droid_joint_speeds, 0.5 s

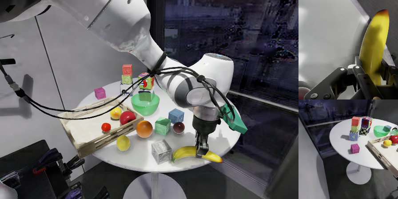R joints -35 37 7 -100 -4 136 -151, 584 -322 21, 0 0 -100, -81 -58 0, 32. Camera 178 -490 459, 60 64 -48, 72 -69 -1

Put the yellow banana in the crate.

[0.01, -0.33, 0.00, -0.07, 0.05, -0.24, 0.16, 1.00]
